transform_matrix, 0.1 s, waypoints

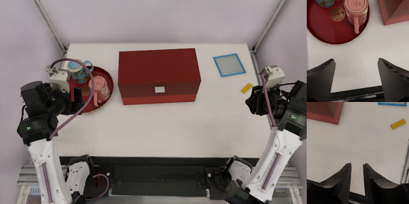R 212 -333 307, 79 22 -57, 27 -96 1, 22. L 214 324 295, 81 -10 -58, -14 -99 -2, 72. Camera -174 9 981, 49 2 -87, 1 -100 -1
right matrix: 0.544 0.271 0.794 0.212 0.164 -0.962 0.216 -0.333 0.823 0.013 -0.568 0.307; gripper: 0.022
left matrix: 0.571 -0.137 0.809 0.214 -0.094 -0.990 -0.101 0.324 0.815 -0.019 -0.579 0.295; gripper: 0.072

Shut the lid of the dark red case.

right matrix: 0.547 0.266 0.794 0.211 0.162 -0.964 0.211 -0.333 0.821 0.013 -0.570 0.308
left matrix: 0.528 -0.214 0.822 0.210 -0.109 -0.977 -0.184 0.324 0.842 0.008 -0.539 0.308
